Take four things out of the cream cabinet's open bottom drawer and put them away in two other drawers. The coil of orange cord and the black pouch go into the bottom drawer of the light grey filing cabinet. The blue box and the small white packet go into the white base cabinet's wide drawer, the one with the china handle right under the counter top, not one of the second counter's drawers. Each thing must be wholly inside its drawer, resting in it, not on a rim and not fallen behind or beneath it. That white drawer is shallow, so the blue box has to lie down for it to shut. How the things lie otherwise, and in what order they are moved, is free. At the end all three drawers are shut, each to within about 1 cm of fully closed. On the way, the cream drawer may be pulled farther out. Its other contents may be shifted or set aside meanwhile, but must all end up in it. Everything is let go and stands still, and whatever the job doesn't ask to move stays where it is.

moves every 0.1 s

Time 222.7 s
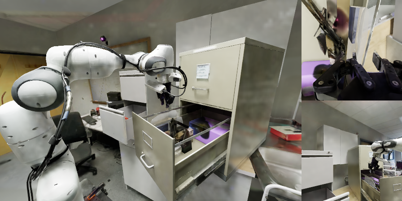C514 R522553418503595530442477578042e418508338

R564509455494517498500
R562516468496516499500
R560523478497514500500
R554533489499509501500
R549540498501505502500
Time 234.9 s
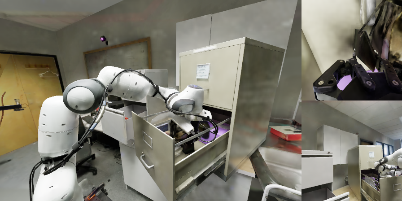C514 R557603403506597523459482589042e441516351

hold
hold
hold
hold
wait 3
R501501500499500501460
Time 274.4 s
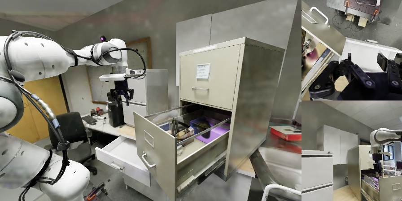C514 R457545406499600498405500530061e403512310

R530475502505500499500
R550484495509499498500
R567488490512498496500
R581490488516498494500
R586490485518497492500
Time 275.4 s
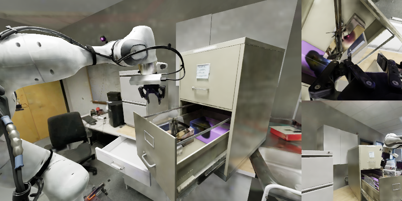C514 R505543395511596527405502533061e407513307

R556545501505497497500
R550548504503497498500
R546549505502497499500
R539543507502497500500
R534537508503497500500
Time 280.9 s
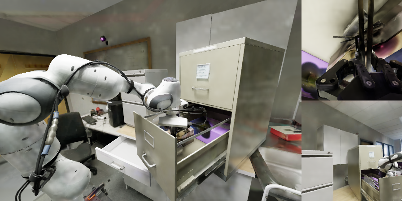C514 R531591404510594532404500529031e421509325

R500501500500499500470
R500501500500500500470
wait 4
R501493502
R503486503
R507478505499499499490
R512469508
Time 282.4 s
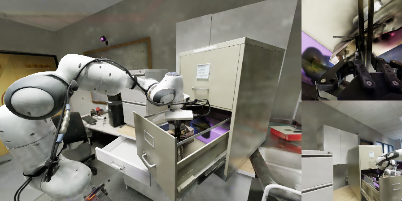C514 R539584410515593534402509518031e424509333

R552494527494489486490
R548498524495491488490
R542502521495492489490
R534508515496495492490
R528512510497497494490
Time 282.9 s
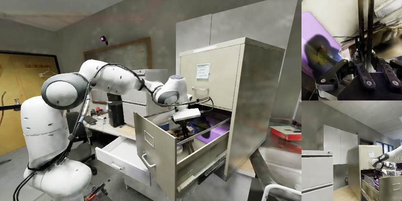C514 R550588418521592532402520507031e429511347

R523511506498499496490
R519508504
R516501503
R512499502
R511499501
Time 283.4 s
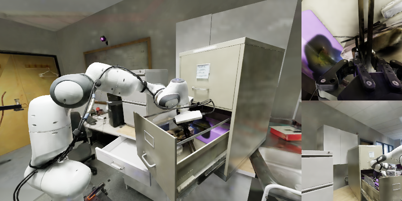C514 R553591419523592532403522506031e430512352

R510499501
R510499501
R510499501
R509499501
R507499502
R503499502
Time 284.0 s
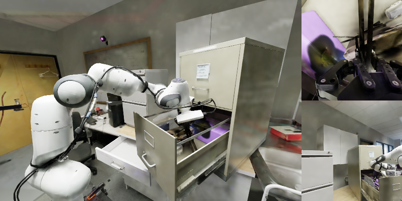C514 R556591419524592531403523507031e431513354

R501499502
R499499501
R498499501
R497499500
R497499500
R497499500
R497499500
R497499500
R497499500
R497499500
R497499500501499501530
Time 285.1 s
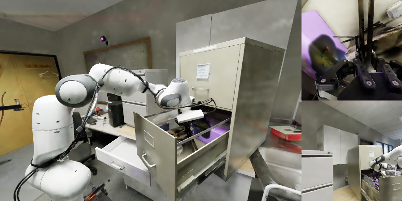C514 R556591419525592531403524507031e431513354

R497499500501499501530
R497499500500499501530
R497499499500500501522
R497501499500500501513
R498501498499500501505
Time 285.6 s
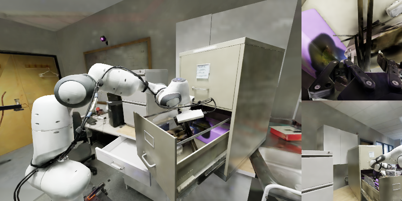C514 R556590419524592532403523506061e431513354

R497495496
R496487494
R493472488
R490458483
R486453479499505502473
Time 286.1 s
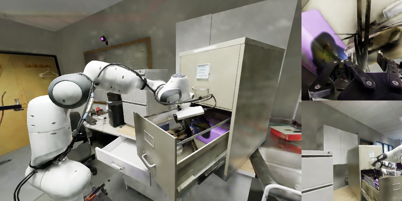C514 R554583417523592532403523505059e430512349

R483453477499509504473
R481464477498517508476
R480475478497523512486
R480485479496529515495
R482492478495533516500
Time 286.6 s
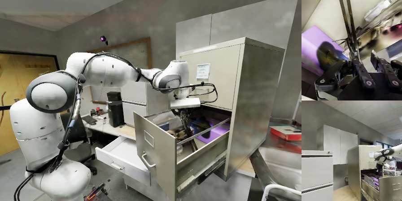C514 R547571409517594529403511521034e427510340

R484494477494535517500
R486495476494536517500
R486496474493536518500
R486498473492537518500
R485508474491534518500
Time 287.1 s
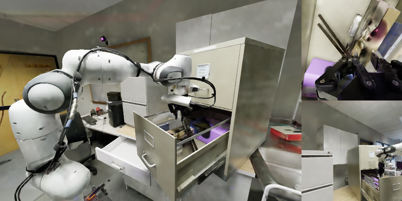C514 R538568400502598521419489558034e427510339

R484518475491532517500
R483532477491527516500
R482541479491522515500
R483544482492518512500
R484543485493515511500
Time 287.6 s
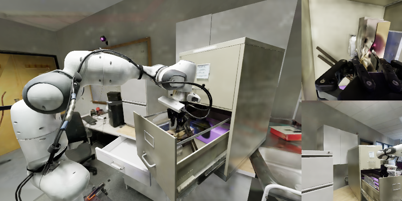C514 R530576392487598514442481579034e427510339

R488534489494511508500
R492526491496509506500
R497517494497507503500
R500511496497506502500
R502508498498506501500
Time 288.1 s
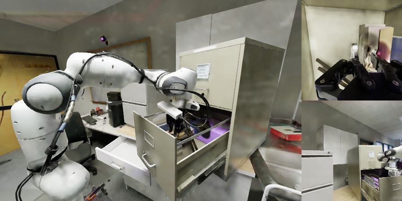C514 R526584389481597511448480583034e427510339

R502506499498505500500
R502506499498505500500
R502506499498505500500
R502506499498504500500
R503505500
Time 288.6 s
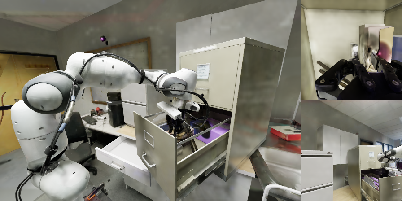C514 R525585388480597511452480585034e427510339

R503504500
R504502501
R503501502
R503500501
R502500500
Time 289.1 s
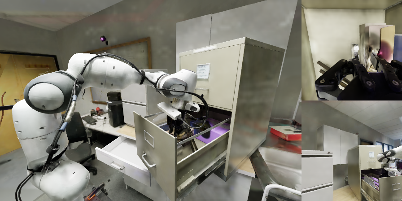C514 R526586389480598510452481586034e428510340

hold
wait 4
R500508500
R500516500
R500530501501499501500
R499541502
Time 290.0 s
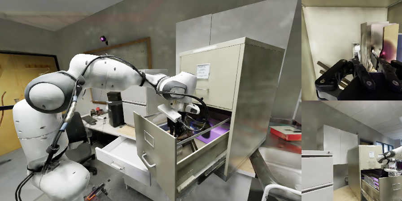C514 R527590389481598510453482586034e428510341

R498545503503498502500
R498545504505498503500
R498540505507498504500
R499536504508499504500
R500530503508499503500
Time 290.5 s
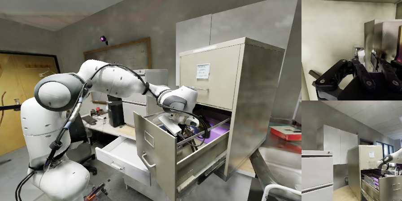C514 R526605390478597513453478585034e430511344

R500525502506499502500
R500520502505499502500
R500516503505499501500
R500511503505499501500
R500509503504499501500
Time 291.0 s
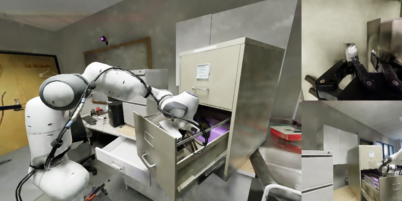C514 R526610390477596515453476585034e431512346

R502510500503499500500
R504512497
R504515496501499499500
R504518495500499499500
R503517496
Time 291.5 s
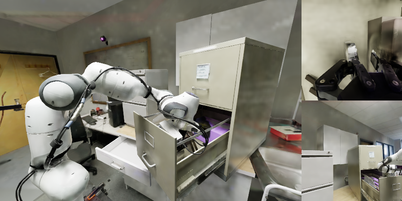C514 R526611389478596515453476585034e431512346

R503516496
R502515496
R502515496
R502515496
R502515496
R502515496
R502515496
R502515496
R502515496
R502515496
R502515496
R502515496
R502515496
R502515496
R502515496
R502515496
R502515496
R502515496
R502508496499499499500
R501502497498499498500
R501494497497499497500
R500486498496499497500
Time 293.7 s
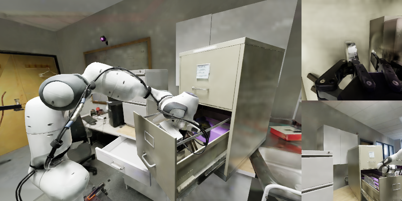C514 R527611389480597513452478585034e431511346

R500483497494499496505
R502480496494499494505
R505483492492499492500
R507486489490498490500
R506490489492498491500
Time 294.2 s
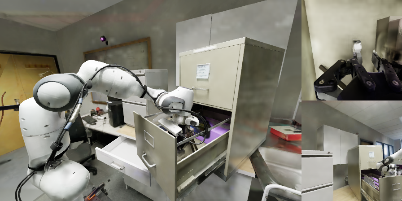C514 R530606385489599501448493585039e429511343

R503494492494499493500
R499497496497500496500
R496499498
R495499499
R494499500
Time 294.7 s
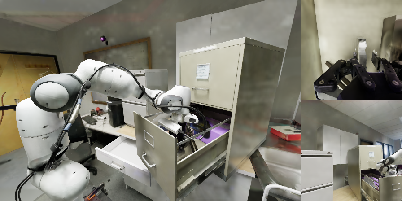C514 R532606384493600496448500585039e428510342

R494498500
R494498500
R495498500
R497499499
hold
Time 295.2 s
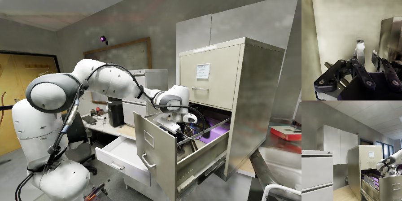C514 R530605384493600497448499585039e427510340

hold
hold
hold
hold
hold
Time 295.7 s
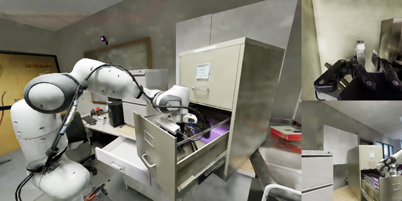C514 R530605384493600498448499585039e427510340

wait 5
R502505500500499500500
R503510499500498500500
R502515499
R501519498
R500521499501497501500
R500522500501497501500
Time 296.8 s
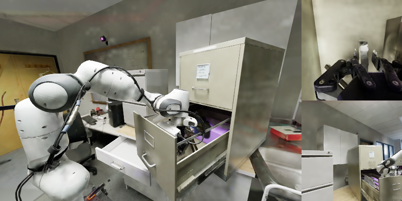C514 R531610383494600496448500585039e428510342

R500519501502498501500
R499517503502498501500
R499511504503498501500
R499506504503498502500
R499502504504499502500
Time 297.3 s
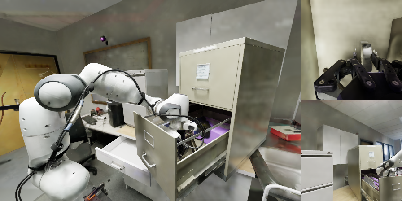C514 R531615382494600494447502585039e429511344

R499501504504499502500
R499500504504499501500
R499500504503498501500
R499500504503499501500
R499500502
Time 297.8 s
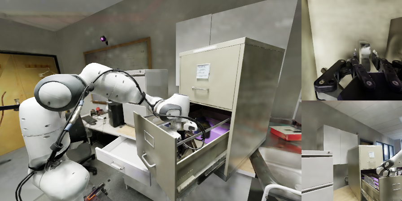C514 R531615383493600497446499584039e429511344

hold
hold
hold
hold
hold
R500500500500500500462
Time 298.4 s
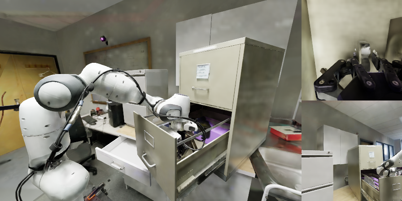C514 R531615383493600498446498584037e429511344

R500500500500500500462
R500500501500500500465
R500500501500500500474
R500500501499500500483
R500500501499500500486
